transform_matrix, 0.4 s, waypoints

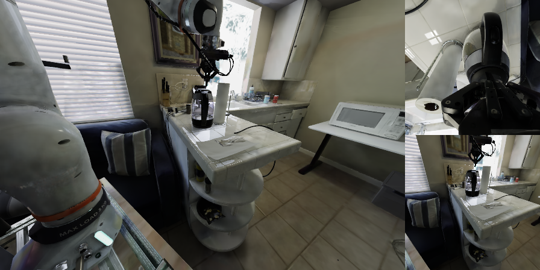R 639 29 278, 26 23 -94, -65 76 0, 0. Camera 26 -373 288, 75 51 -42, 57 -82 3
matrix: -0.711 -0.652 0.264 0.639 -0.611 0.759 0.227 0.029 -0.348 0.000 -0.938 0.278; gripper: 0.000

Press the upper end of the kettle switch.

matrix: -0.621 -0.666 0.413 0.588 -0.552 0.746 0.372 -0.001 -0.556 0.003 -0.831 0.264
